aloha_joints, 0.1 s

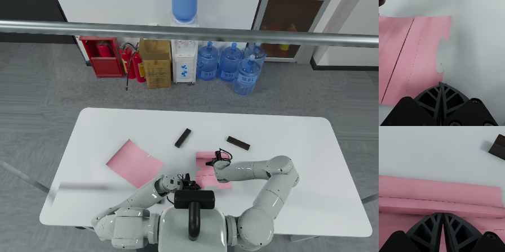R joints -5 -50 -44 -104 116 -11 -47, 467 -165 17, 64 1 -76, 9 -99 7, 0. L joints 81 -53 -39 -107 -2 25 -35, 285 -57 10, 14 -74 -66, -99 -11 -9, 0. Camera -117 31 1277, 55 -1 -83, 2 -100 3
[1.410, -0.926, -0.680, -1.875, -0.041, 0.437, -0.614, 0.00, -0.080, -0.867, -0.767, -1.807, 2.023, -0.183, -0.824, 0.00]

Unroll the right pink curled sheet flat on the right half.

[1.409, -0.925, -0.677, -1.875, -0.041, 0.446, -0.617, 0.00, -0.079, -0.846, -0.785, -1.878, 2.003, -0.208, -0.857, 0.00]
